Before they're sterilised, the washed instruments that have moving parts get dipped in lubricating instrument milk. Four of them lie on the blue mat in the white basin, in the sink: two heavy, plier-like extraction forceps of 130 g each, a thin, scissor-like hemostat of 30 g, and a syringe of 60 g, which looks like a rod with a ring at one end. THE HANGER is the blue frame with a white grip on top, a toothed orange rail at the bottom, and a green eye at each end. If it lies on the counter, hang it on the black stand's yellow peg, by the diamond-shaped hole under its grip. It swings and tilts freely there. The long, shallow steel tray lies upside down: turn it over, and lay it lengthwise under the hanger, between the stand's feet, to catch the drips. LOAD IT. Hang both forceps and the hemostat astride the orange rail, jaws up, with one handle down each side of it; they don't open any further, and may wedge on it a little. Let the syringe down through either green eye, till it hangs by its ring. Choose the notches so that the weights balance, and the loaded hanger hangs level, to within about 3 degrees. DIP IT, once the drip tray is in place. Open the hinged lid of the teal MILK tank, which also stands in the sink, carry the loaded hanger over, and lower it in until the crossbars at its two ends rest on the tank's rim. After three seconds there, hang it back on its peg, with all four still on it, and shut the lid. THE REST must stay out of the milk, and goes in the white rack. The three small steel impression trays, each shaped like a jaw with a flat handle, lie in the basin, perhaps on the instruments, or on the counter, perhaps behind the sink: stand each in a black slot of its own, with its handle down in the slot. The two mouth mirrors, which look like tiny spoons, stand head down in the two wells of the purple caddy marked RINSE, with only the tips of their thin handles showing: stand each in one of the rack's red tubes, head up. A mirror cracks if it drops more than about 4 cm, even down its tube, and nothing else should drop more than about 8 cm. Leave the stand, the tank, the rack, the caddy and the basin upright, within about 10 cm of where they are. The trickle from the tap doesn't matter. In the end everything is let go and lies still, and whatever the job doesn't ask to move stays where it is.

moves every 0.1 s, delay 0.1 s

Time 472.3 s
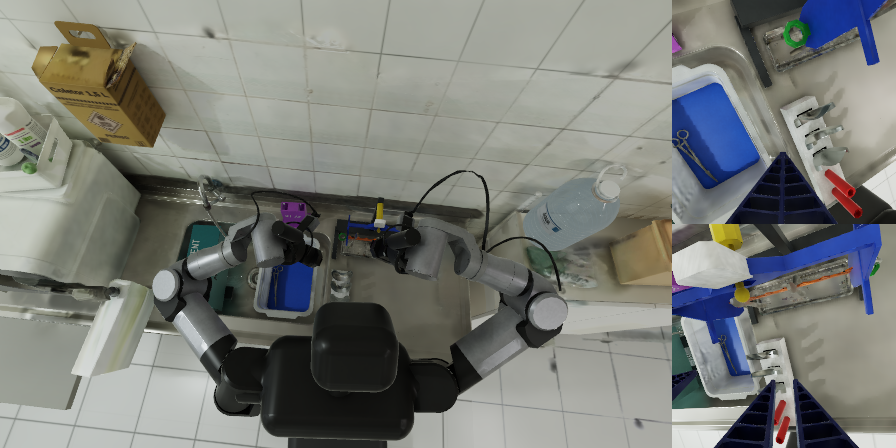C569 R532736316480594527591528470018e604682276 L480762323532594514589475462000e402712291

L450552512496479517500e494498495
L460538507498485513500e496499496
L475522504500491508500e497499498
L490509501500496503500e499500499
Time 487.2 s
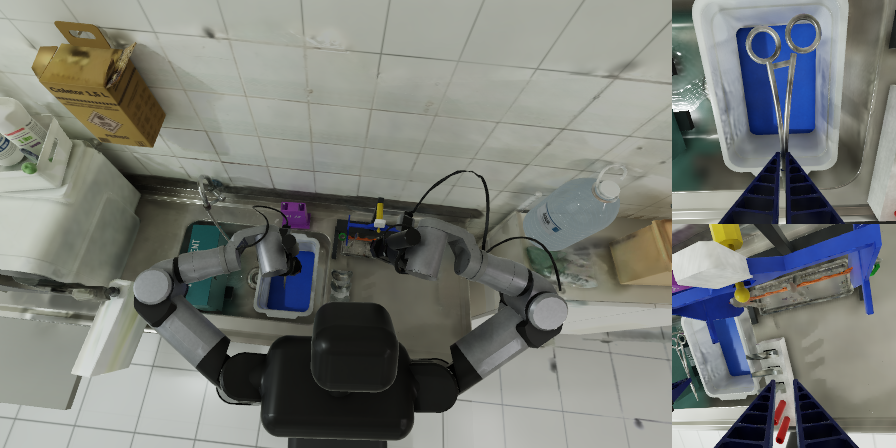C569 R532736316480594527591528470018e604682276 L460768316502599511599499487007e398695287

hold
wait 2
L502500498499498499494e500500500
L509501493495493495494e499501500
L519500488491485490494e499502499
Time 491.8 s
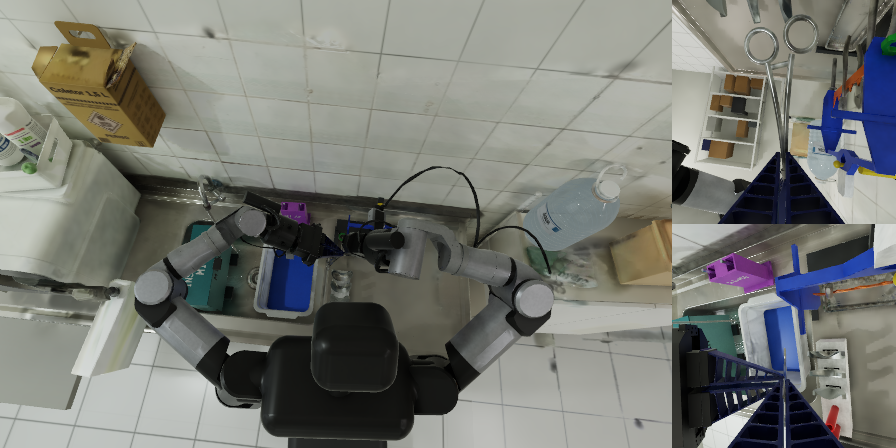C569 R508731321461586533587546482004e597679282 L505736318582554483512512598007e397699286

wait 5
L500500500500500500520
L500500500500500500520
L500500500500500500514
R501502500
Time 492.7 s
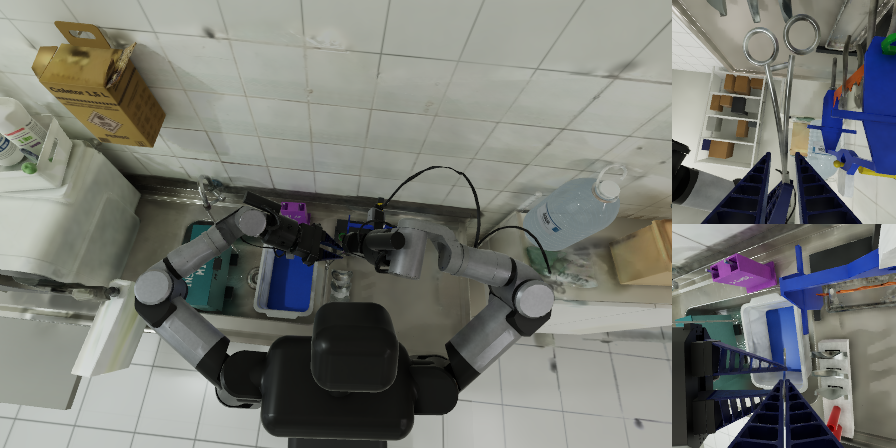C569 R507730321460586533587547483004e597679282 L505736318582554483512512598025e397699286

R501502500
R501502500
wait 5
L491495502e497497497
L474486506e492493490
L470483509e490492488
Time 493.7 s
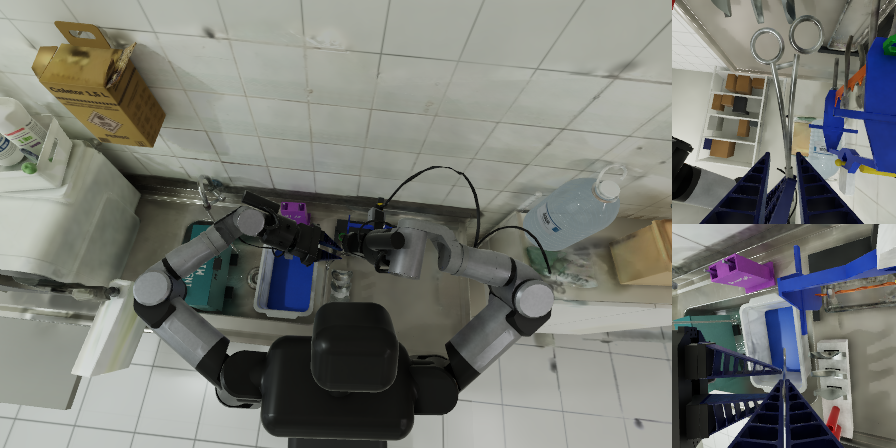C569 R508731321461586533587547482004e597679282 L500734318582554482513513598025e396698285

L484489506e495496494
L496497502
hold
hold
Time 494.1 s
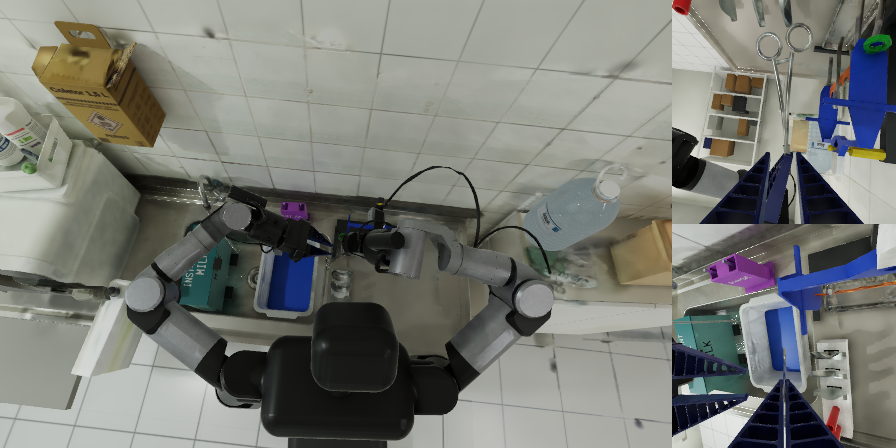C569 R508731321461586533587547482004e598679281 L496731320582554483513512598025e394697283

hold
R520502502502500495498e507501494
R565506506507499483498e521502480
R598505505510499474498e531503468
R582502500507500478498e524503472
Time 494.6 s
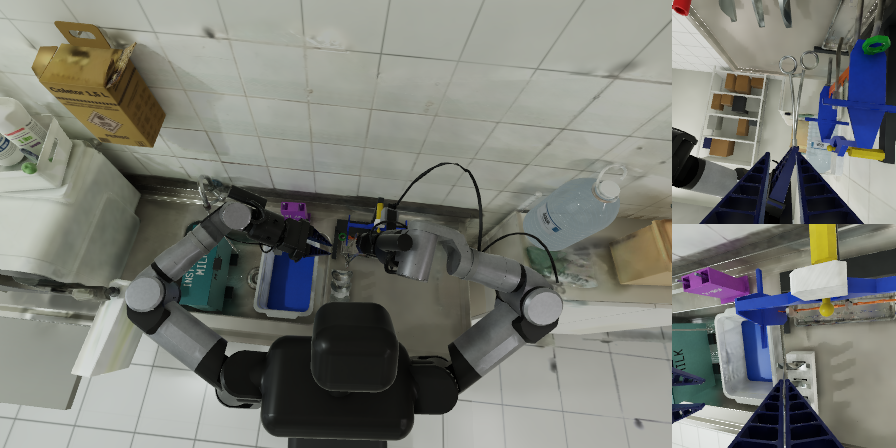C569 R532733323480589540595527487004e603680277 L496731320582554483512512598025e394697283

R536500498503500491498e510501487
R507499499
hold
hold
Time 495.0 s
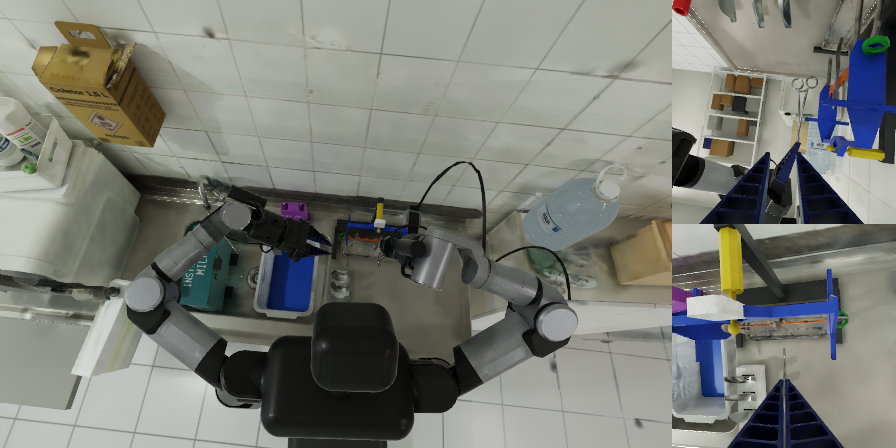C569 R541733323487590542597520487004e608680270 L496731320582554483512512598025e394697283

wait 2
R507492508505501498497e502497495
R521478521514502496497e507492483
R525474522516501495497e509492479
R513486510509501497498e505496488
R502497502
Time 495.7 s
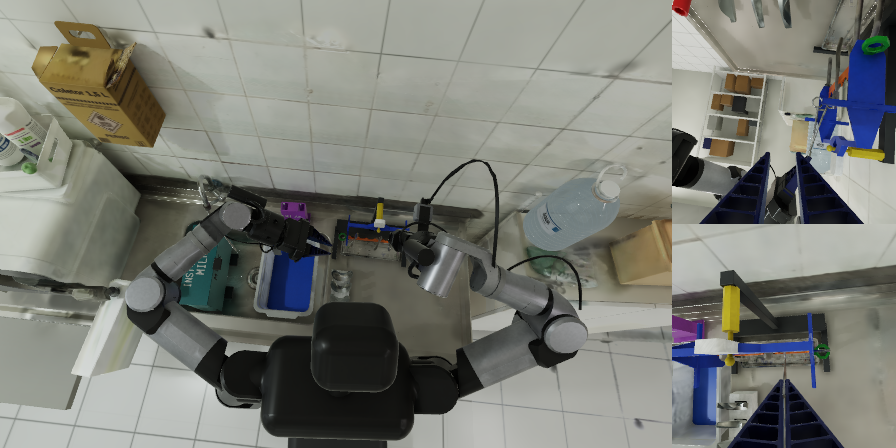C569 R548725330493582557598517488004e610678266 L496731320582554483512512598025e394697283

hold
hold
hold
R499504503
R499508505
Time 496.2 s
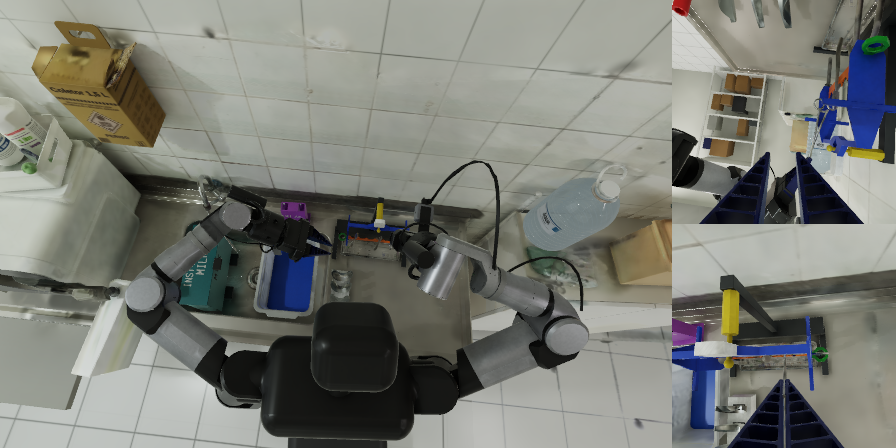C569 R548725330493581558598517488004e610678266 L496731320582554483512512598025e394697283

R499512505
R499512505
R499513503
R498514502499500499497
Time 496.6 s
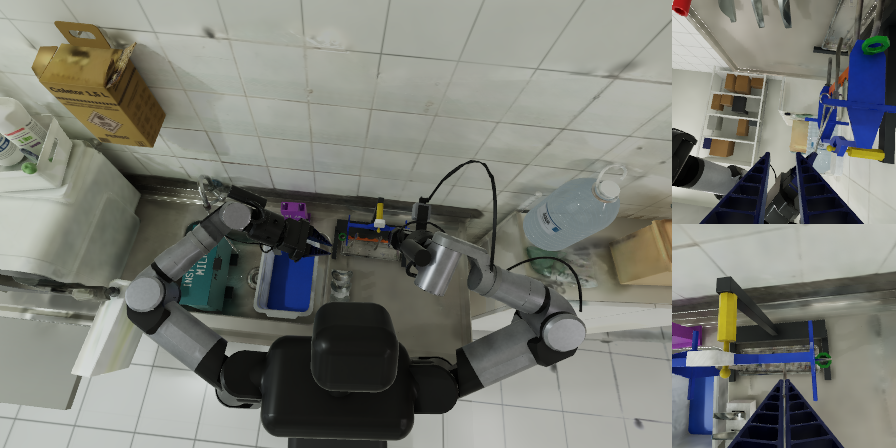C569 R547730333493581558598517488004e609679268 L496731320582554483512512598025e394697283

R496518503499500497497
R495521504500500497497
R496524503499500497497
R496524504499500497497
